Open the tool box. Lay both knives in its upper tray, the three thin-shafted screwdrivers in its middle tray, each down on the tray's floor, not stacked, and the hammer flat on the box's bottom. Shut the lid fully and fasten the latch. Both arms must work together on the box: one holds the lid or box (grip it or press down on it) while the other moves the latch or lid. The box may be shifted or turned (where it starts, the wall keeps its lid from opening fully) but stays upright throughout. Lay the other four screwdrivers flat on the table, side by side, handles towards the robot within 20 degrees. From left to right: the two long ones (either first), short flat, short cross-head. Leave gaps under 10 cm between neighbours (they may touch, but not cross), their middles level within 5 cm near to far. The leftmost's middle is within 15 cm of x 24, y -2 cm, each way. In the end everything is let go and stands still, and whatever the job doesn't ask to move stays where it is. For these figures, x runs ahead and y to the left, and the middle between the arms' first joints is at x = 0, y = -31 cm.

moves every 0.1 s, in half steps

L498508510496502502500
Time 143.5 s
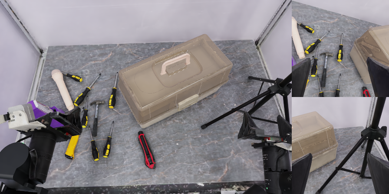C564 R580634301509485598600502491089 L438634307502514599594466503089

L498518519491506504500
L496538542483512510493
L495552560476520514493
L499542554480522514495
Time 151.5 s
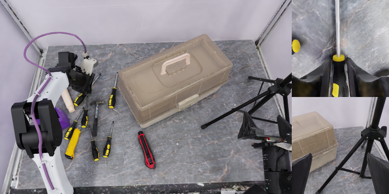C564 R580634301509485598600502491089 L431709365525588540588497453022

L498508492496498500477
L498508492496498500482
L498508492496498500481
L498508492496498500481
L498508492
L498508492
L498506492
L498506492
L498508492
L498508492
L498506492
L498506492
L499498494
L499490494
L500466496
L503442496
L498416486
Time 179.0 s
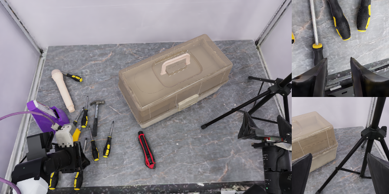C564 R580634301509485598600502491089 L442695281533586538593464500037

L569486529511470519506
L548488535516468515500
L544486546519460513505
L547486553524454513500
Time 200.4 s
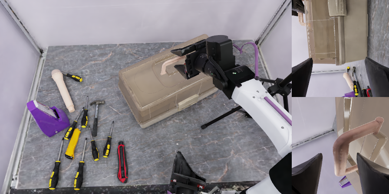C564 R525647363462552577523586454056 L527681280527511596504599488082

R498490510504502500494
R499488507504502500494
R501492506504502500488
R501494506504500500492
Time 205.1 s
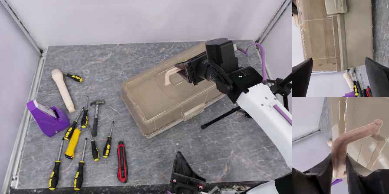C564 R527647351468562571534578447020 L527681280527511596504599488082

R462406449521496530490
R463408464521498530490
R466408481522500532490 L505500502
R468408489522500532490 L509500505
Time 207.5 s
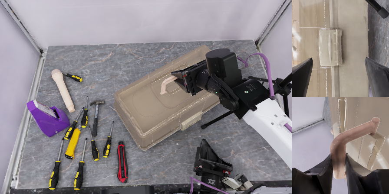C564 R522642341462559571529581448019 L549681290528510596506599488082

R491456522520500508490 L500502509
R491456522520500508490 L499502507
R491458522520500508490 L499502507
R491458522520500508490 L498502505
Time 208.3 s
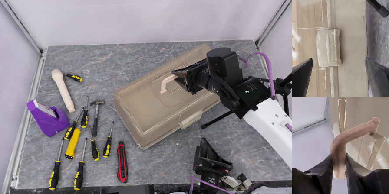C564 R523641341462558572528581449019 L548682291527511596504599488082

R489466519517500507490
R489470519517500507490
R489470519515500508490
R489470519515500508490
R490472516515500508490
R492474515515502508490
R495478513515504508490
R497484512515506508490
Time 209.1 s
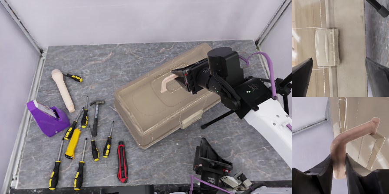C564 R523640341462557573528582450019 L549682291527511596504599488082

R501494511514508507490
R501508511514510507490
R502526513510510506490
R499538516507510505490
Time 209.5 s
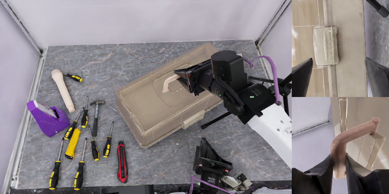C564 R525640340463555575527584452019 L549682291527511596504599488082

R493542519507508505490
R489540519508506507490
R489524519511504508490
R486518518511504510490
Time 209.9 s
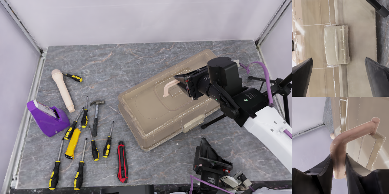C564 R525647340465557574528582450019 L549682291527511596504599488082

R486510518511504510490
R486508518513504509490
R488512517511504508490
R489518514511504508490
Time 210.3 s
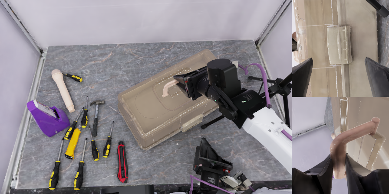C564 R525648341464555576526583452019 L549682291527511596504599488082

R491524513508504507490
R491524513507504505490
R490526511506504504490
R492528511506502504490
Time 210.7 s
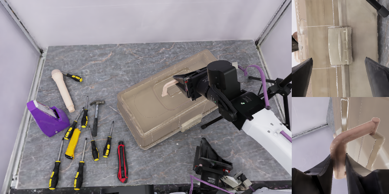C564 R525648341464553577525585453019 L549682291527511596504599488082

R492528511505502502490
R494528510
R494526510
R494526510
R494526510
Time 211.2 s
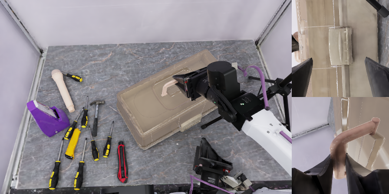C564 R525648341464552577524585453019 L549682291527511596504599488082

R494526510
R493524508
R495524507
R495524507
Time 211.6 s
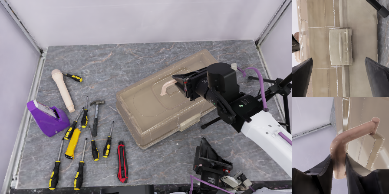C564 R524648342463550579522587456019 L549681291527511596504599488082

R496524506
R498522505
R500522504
R500522504494502496490
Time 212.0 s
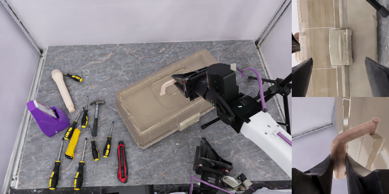C564 R523648342463548579522588457019 L549681291527511596504599488082

R501522502494500496490
R502522504494500496490
R501522502495500498490
R501520502
R501520502494500496490
R502520499494500496490
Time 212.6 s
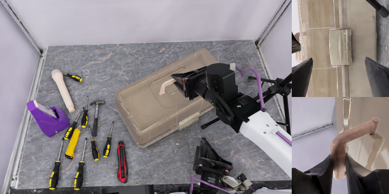C564 R523648343462548579521588457019 L549681291527511596504599488082

R504520498494500496490
R503520496494500496490
R505520496494500496490
R505518496494500496490 L497500508
R505518496494500496490 L492502515
R505518496494500496490 L484502532
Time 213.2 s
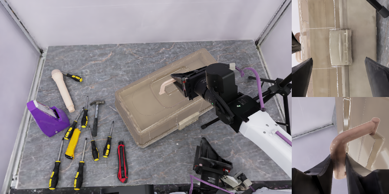C564 R523648343462548580521588458019 L549681292527510596505599488082

R503518496494500496490 L475504545500498500500
R503518496494500496490 L466506554499498503505
R503518496494500496490 L464506555499498503505
R503518496494500496490 L465500552499500503505
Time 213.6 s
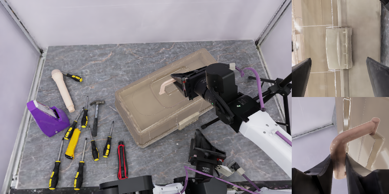C564 R523648343462548580521588458019 L544683300524511596504599488087

R503516496494500496490 L469494550
R503516496494500496490 L472490544
R503516496494500496490 L474486539
R503516496495500498490 L479482530
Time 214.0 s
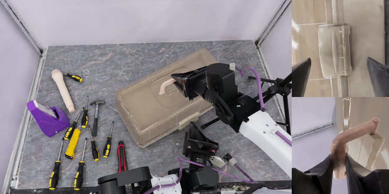C564 R523648343462548580521588458019 L540686307523512597502599487088

R503516496495500498490 L481480525502504495500
R503516496495500498490 L483478524502502495500
R502516495495500498490 L482478522502502495500
R502516495495500498490 L483482519502502495500
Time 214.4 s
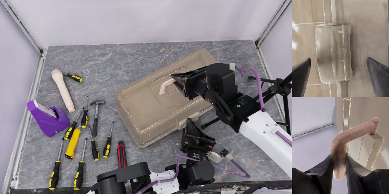C564 R523648343462548580521588458019 L539686311523512597503599487088

R502514495 L485486514
R503516496494500496490 L489492505500504496494
R502514495 L492498502500504496494
R502514495 L491506500501502497480
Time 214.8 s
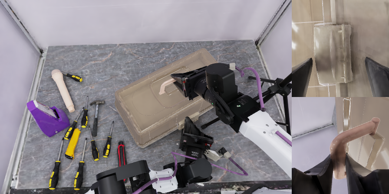C564 R523648343462548580521588458019 L538686312524511596503599487081

R502514495 L492510502501502497484
R503514496 L492516502499502498488
R503514496 L490524503
R503514496 L490532503499502503492
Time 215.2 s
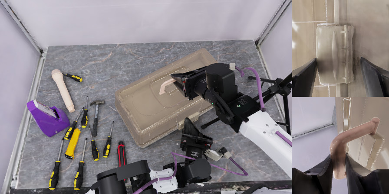C564 R523648343462548580521588458019 L538686312524510597507599488066

R502514495 L490536503498502505492
R502514495 L489538501497502508494
R502514495 L489542501496502511500
R503514496 L487544502495502513500
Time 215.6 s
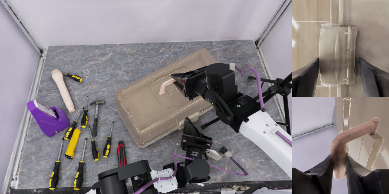C564 R523648343462548580521588458019 L538685312525507597510599490060

R503514496 L487544502495502513500
R502514495 L487544500493502514500
R500514496 L487544500493502514500
R500514496 L488544499493502514500
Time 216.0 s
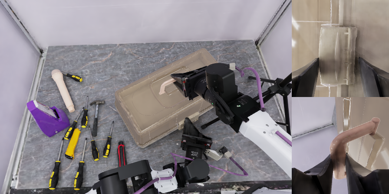C564 R523648343462548580521588458019 L538685312525506597511599491061

R503514496 L488542499493500514500
R503514496 L487542500493500514500
R503514496 L487542500493500514500
R502514495 L489542496493500514500
R503514496 L492542493493500514500
R503514496 L496542487493500514500
R503514496 L499542480493500514500
R502514495 L503542474493500514500
R500514496 L506544471493500514500
R502514495 L511544464493500514500
R503514496 L514544456493500514500
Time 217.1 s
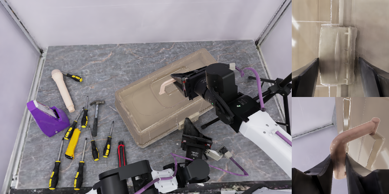C564 R523648343462548580521588458019 L539685312524506597511599491061

R503504496 L522544443493500514493
R501494497 L527546436493502514493
R499476498 L525546426493502514493
R500456500 L518548423492502515500
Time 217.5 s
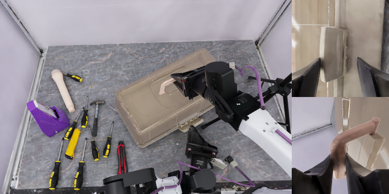C564 R523648343463550578523586455019 L543688303526508596508599490055

R498446501 L496530427495498513500
R499438503 L478490431500494504500
R497438504509500505490 L458448445507492497512
R495438509512500506490 L449420453513494496512
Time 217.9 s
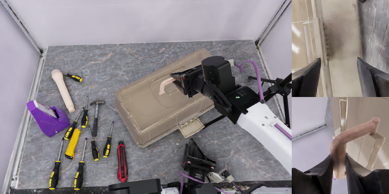C564 R522649343465556575525583450019 L540696294526513596495599488060

R494438512514500507490 L443388469518494491518
R492440515514500507490 L441364479523494487509
R489440519515500508490 L443364483522494485514
R486440522518502509490 L445374482521496488508
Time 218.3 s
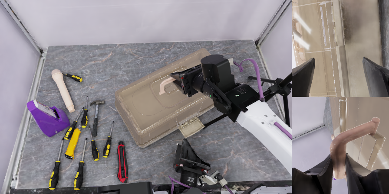C564 R522649344465558574526582449019 L532685293525506597492600496078

R489440523518502509490 L461400483515498486506
R487440524519502511490 L460414490511498486500
R486442527518502509490 L462424494507498486500
R487442524519502511490 L466432494505498487500
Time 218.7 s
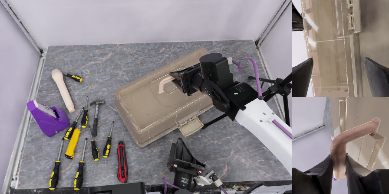C564 R522649345465558574526582449019 L526679292525501597491600501081

R487442524519502511490 L468432498504498485506
R490442520519502511490 L473438500504500485506
R490442520518502509490 L471448500503500488505
R490442520518502509490 L474448501503498488500
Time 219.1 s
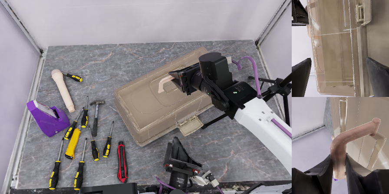C564 R521649346465558574526582449019 L522676292525501597492600501087

R488442521519502511490 L479450503502500486500
R492442520519502511490 L479450503502500486500
R491442518519502511490 L479452503502500486500
R491444518518502509490 L480452505501500488500
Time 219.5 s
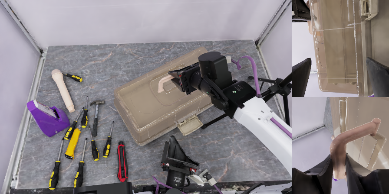C564 R521649346465558574526582449019 L520674293524500597493600501087

R491444518518502509490 L486456502501500488500
R492446515518502509490 L490460503501502488500
R494446512518500509490 L496466500501502488500
R496448511518500509490 L497470499502502490500
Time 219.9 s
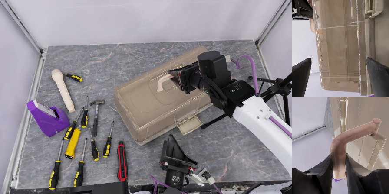C564 R521649347465557574526582449019 L519672293524500597493600501087

R496448511516500510490 L497470499502502490500
R497452508515500508490 L497470499502502490500
R498460505512500506490 L497470499502502490500
R500466500509500505490 L497476499500500491500
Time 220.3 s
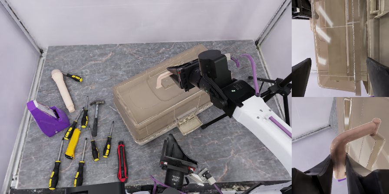C564 R520646348464553577524585452019 L519670293525499597497600502087

R502472499506500504490 L497488499
R501476497 L500498500
R502480495 L502504499
R501484493 L500504500
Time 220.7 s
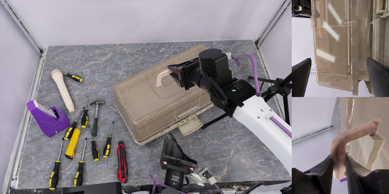C564 R520644349465552578523585453019 L518668293525498597498600502087

R501486493 L500504500
R501488493 L500504500
R501488493 L500504500
R499490494 L502504499
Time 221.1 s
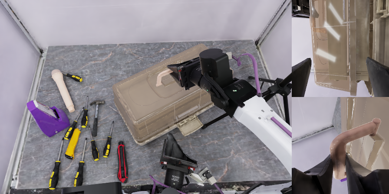C564 R520643349464551578523586454019 L518668293525499597498600502087

R499494494 L500504500
hold
R499506498
R498508501
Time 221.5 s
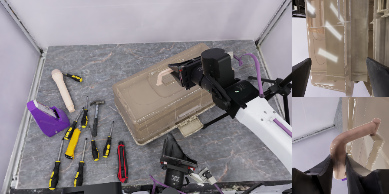C564 R520642348464550579522586455019 L518668293525499597498600502087

R498508501
R497508499 L502502508
R497508499 L501502515501502502500
R497508499 L499502536
R498508501 L501502553
R498508501 L505500562500506500500
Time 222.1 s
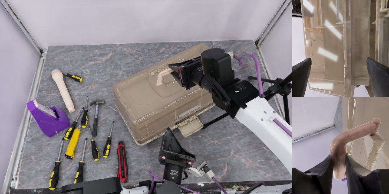C564 R520642348464550579522587455019 L517669298523499597498600502087

R500506500 L510498562500510500500
R498506501 L515486546502512499500
R497508499 L517472532501512497500
R497506499 L519458516503510496500
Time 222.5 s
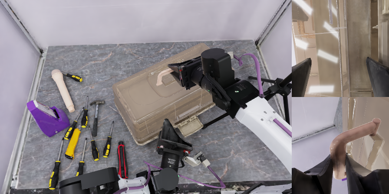C564 R520642348464550579522587455019 L516670306524501597494600501087

R498506501 L517444507502508495500
R500510500 L513438505502506490500
R500512500 L512442506502504490500
R500520500499500498514 L510456506503502492500
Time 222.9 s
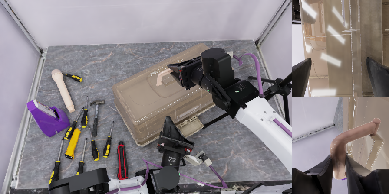C564 R520642348463550578523587455019 L517665306526500596496600501087

R501528497 L509470505502502495500
R509536487497502499508 L509474505502502495500
R519552475495504498500 L508474503502502495500
R533548453494504496500 L506470504503502492500
